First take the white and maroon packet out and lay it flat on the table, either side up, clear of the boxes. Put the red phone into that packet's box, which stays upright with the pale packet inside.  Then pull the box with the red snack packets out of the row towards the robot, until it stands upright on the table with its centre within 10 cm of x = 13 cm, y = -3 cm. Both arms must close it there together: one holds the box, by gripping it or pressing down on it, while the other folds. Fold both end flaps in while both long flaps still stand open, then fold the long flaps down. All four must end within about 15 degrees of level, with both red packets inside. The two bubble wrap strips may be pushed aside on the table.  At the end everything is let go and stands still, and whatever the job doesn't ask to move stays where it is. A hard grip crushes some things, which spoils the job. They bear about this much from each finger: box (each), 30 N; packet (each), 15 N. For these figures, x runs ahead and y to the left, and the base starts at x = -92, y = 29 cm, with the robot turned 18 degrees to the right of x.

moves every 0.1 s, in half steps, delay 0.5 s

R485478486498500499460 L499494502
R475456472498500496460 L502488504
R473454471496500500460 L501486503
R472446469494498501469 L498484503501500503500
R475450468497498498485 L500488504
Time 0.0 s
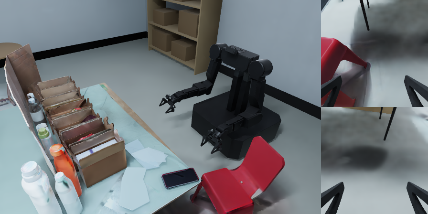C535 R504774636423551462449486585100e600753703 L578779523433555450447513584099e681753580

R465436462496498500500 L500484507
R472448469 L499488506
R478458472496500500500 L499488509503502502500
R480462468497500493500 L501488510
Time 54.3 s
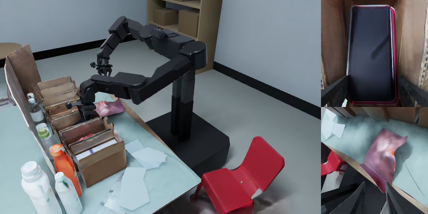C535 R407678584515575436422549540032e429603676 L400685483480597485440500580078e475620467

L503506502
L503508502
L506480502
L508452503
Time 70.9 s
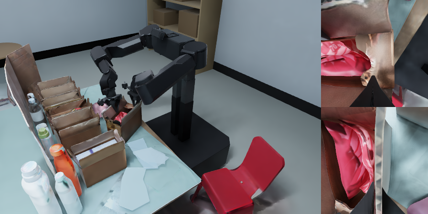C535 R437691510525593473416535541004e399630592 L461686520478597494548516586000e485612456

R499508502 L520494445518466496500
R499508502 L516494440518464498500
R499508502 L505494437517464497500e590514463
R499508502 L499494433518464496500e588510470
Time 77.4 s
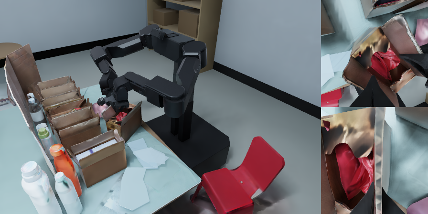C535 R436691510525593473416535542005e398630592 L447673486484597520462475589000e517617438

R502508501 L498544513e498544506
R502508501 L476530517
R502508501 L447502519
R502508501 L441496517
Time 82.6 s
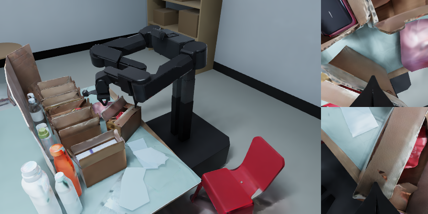C535 R462690519482592465402482502000e411616555 L421679509494599512479487597000e480612460

R504514501 L498498486
R504514501 L498498486
R503514502 L498498486
R503514502 L498496489
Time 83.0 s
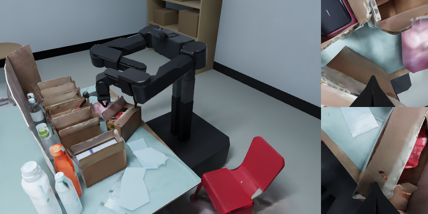C535 R462690519482592465402482502000e411616555 L421681509494599512478487597000e480613460

R503514502 L498496489
R503514502 L499498494
R503514502 L499498494
R503514502 L498498496
R503514502 L498498496
R503514502
R503514502
R503514502
R503514502 L522498486
R503514502 L543496474
R503514502 L559496469
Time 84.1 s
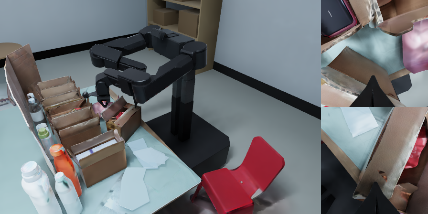C535 R462690519482592465402482502000e411616555 L421681509494599512478487597000e481613459

R503514502 L564500472
R503514502 L564510479
R503514502 L558516487
R503514502 L551528494
R503514502 L544540497
R503514502 L534548504
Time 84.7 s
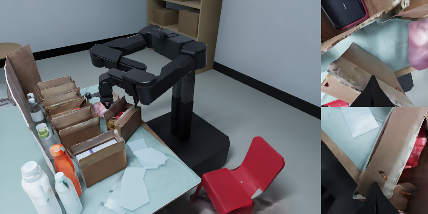C535 R462690519483592465402482502000e411616555 L427679502493599510477488596000e487612454

R503514502 L523546506e511542495
R503514502 L515542510
R503514502 L515540510
R503514502 L508510506
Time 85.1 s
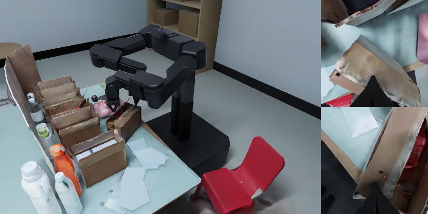C535 R462690519483592465402482502000e411616555 L436681497492599510477489597000e495613448

R503514502 L503484500
R505494506 L499462494
R507474510 L496446492
R510444517 L495434489
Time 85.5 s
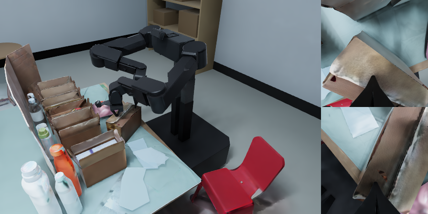C535 R462690519483592465402482502000e411616555 L439689497493599510478489597000e497618447

R512416521 L501432488
R500402520494494498500 L507434480500502503540
R488410531494494498500 L512438477500502503540
R467420543496496499540 L519442474503502502540
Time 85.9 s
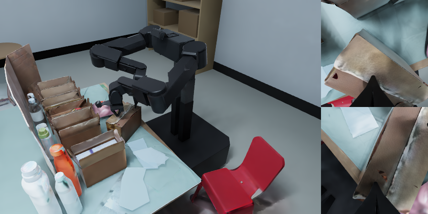C535 R462689520482592466402482502000e411615555 L440686495495599510477489597000e498616447

R459424547497496500540 L521446471503502502540
R455426549497496500540 L520446468502502501540
R456426547496496499540e467436622 L519444470502502501540
R473450530494500501540e481464578 L510464485502502501528
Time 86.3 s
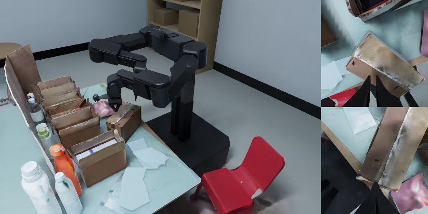C535 R462677524482593468402482502000e410606557 L440674491494599509477490597018e501607444

R494474505492498501540 L506486499503500502514e510482500
R515488496497492500527 L503502512e498490503
R512490497497494500513 L503500507
R511488495496494502500 L503502510
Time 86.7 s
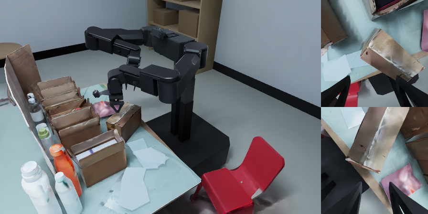C535 R454665534483594469401483501049e403594573 L444663483494599509477490597079e509600441

R510490497496494502500 L503504510
R507490497497494500500 L501504508
R504494498 L501504506
L502504504
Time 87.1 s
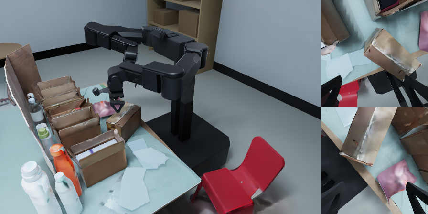C535 R450662537483593468402483503098e401591583 L444660481493599511476488596099e512596441

L500504503
hold
hold
hold
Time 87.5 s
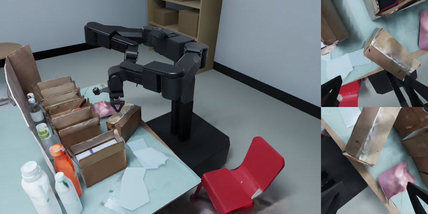C535 R452661536483593467402483501100e401590582 L445660482493599511477488597099e512596441

hold
hold
hold
hold
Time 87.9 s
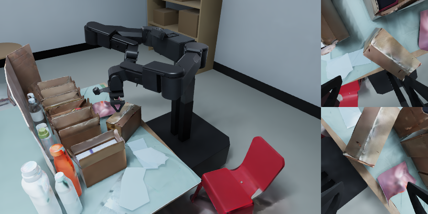C535 R452660536483593466402483501100e401590582 L445660482493599511477488597099e512596441

hold
hold
hold
hold
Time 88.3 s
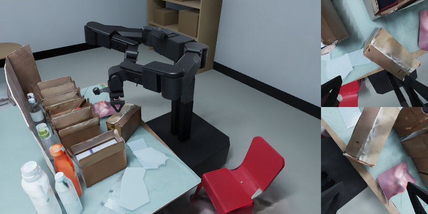C535 R452660536483593466402483501100e401590582 L445660482493599511477488597099e512596441

hold
hold
hold
hold
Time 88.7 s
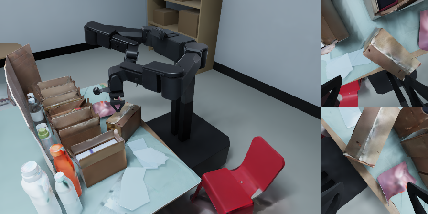C535 R452660536483593466402483501100e401590582 L445660482493599511477488597099e512596441

done
